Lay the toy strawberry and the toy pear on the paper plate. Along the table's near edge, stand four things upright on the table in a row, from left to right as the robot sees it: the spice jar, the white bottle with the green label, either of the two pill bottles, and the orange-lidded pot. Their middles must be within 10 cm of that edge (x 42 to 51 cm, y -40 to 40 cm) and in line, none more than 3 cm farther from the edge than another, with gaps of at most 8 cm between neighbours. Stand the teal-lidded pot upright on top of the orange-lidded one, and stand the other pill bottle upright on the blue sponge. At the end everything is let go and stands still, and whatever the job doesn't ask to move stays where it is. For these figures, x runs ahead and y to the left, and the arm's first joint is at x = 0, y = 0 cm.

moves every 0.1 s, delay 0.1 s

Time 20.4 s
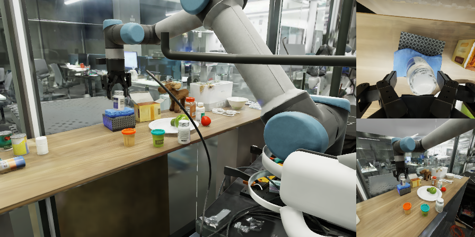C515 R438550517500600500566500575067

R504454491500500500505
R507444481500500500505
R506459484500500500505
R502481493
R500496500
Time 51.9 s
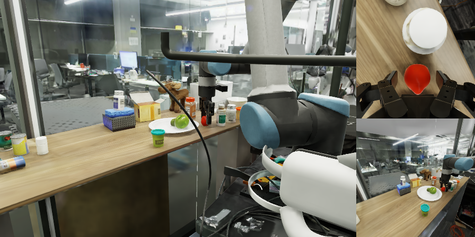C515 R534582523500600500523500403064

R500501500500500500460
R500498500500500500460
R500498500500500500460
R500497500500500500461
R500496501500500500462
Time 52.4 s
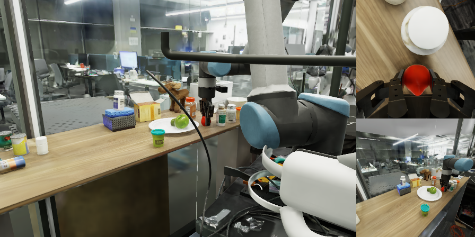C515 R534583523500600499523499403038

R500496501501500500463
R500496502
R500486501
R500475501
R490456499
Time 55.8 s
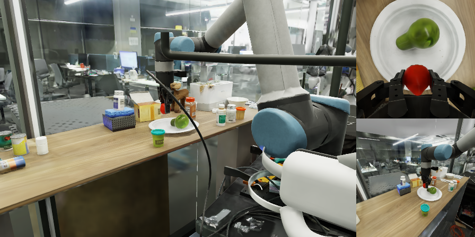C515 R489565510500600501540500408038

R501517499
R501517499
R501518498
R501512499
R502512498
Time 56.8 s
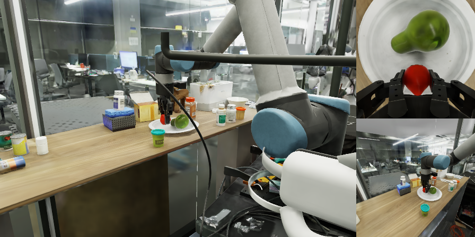C515 R489578511500600501540501408038

R502509498
R501508498
R501508498499500500529
R502505498499500500529
R502503498499500500529
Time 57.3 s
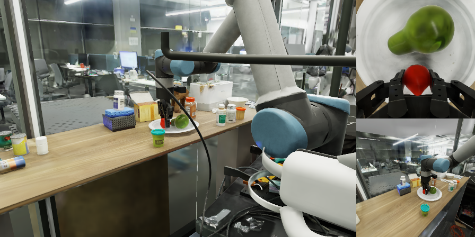C515 R489581510500600500540500408047

R502502499500500500519
R501490499500500500506
R501478499
R500458489500500500506
R498447479500500500506
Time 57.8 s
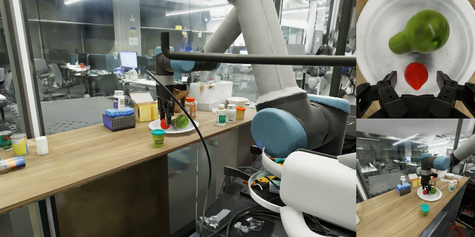C515 R489575509500600500540500408067

R498460482500500500505
R499482492
R500498500
R500498500
R500498500
R500498500
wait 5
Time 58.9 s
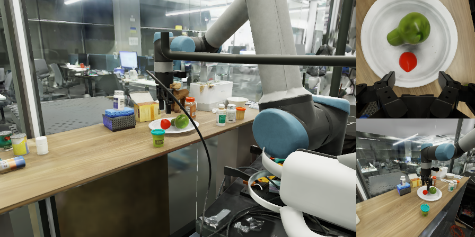C515 R489565505500600500540500408072

R493502474500494500500
R484507416500480500500
R483513366500468500500
R492512376500470500500
R499507435500484500500
R500502483500496500500
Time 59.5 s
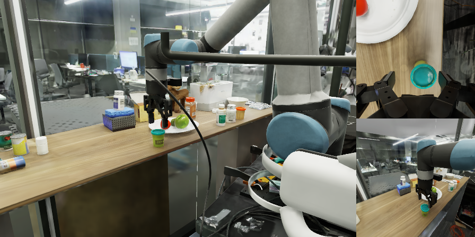C515 R485569463500600500569500427072

hold
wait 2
R500507500
R501513500
R501517500
R501518500
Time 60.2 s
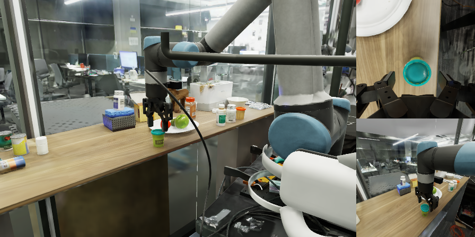C515 R485572463500600500568500427072

R501512500
R502509500
R502507500
R501506500500500500460
R501503499500500500460
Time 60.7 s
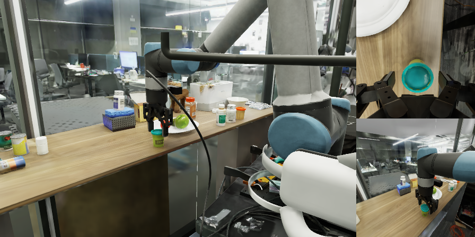C515 R485575464500600500569500427068

R501501499500500500460
R501500499500500500460
R501499499500500500460
R501499499499500500460
R501499499499500499460
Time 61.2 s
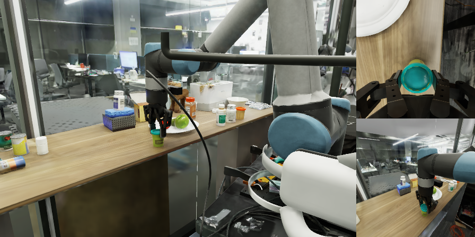C515 R485575464500600500569500427048

hold
R500488500
R500479501
R507459508
R514448515
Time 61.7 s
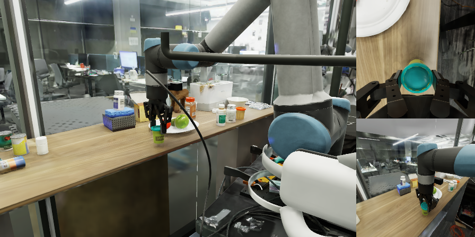C515 R486569464501600499569499427048

R525445526
R531451531
R537458536
R538461538
R540464539
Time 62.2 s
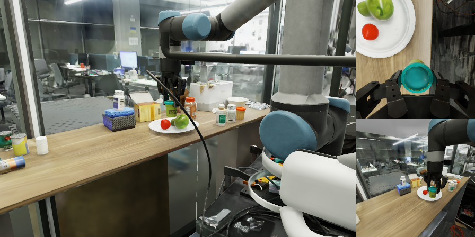C515 R500547477501600499569499427048

R540464539
R540463539
R540463539
R525476525
R510489511
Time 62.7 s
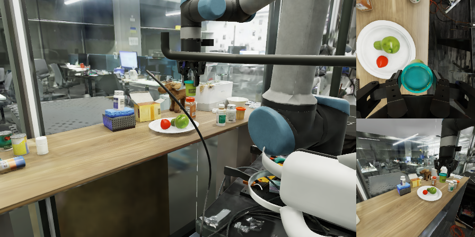C515 R518532494501600499569499427048

R500498501
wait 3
R505501510
R519508537
R543517571
R570527598
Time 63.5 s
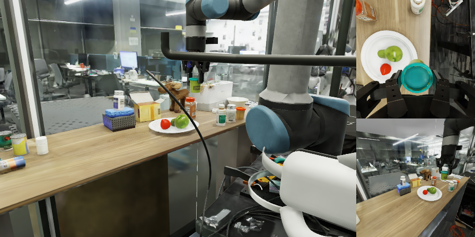C515 R524534506500600500569500427048

R595534608
R612539603
R576526562
R573525548
R570523540
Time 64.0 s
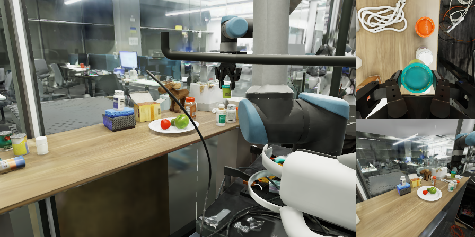C515 R561547543500600500569500427048

R572524538
R533512516
R508504504
hold
hold
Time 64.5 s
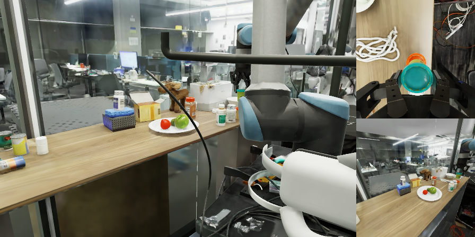C515 R579553552500600500568499427048

hold
R500507501
R500513501
R500517500
R500518499
R500513498
R500511498
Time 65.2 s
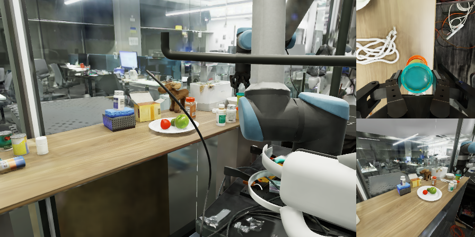C515 R579559553501600500568500427048

R500509498
R500508499500500501524
R500506499500500501524
R500504498500500500524
R500503498499500500516
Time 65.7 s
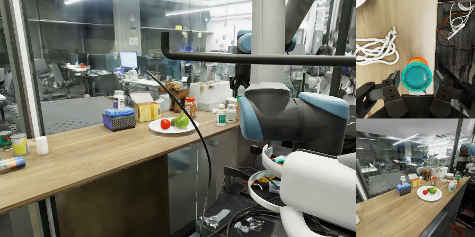C515 R580561553500600501569501427069

R500491498
R500478499
R490459499500500500494
R479447500501500500494
R464445500501495500495
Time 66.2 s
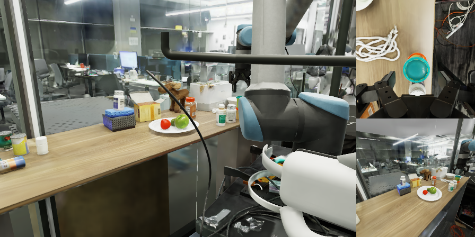C515 R576549552500600500569500427066

R456450501501490500500
R448458501500487499500
R446461501500487499500
R465477500500492500500
R485490500500496500500
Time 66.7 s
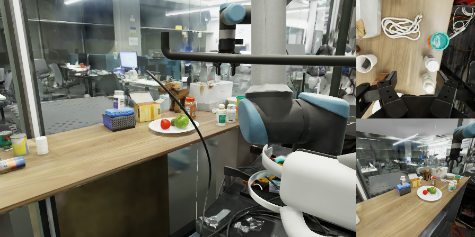C515 R555530553500600500580500440066

hold
hold
hold
hold
R477516504500497500500
R426551508500490500500
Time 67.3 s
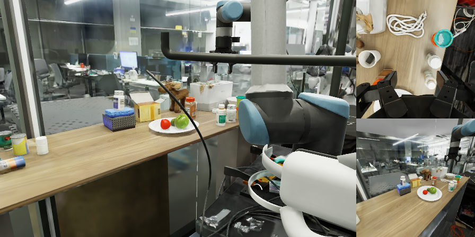C515 R550534554500600500581500442066

R380583504500483500500
R410561499500487500500
R439543493500492500500
R477516497
R482513497
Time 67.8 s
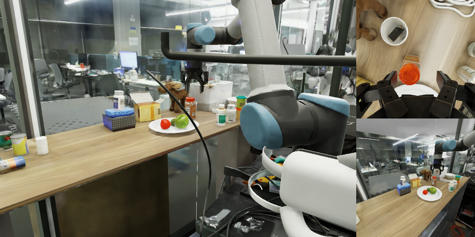C515 R518556553500600500589500455066

hold
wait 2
R500506500
R500512500
R500516500
R500515500
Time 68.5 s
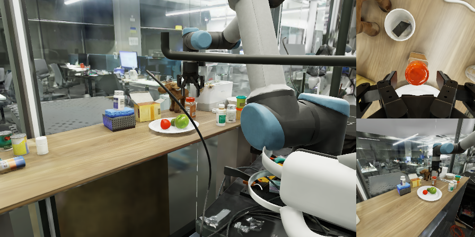C515 R518560553500600500589500455066

R500512499
R500510499
R500506499500500500460
R500504499500500500460
R501501498500500500460
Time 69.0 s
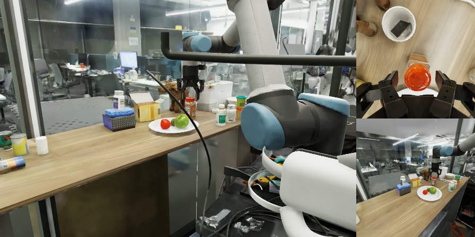C515 R517562553500600501589500455044

R501500498499500500460
R500499498499500500460
R500499499500500500460
R500499500500500500460
hold
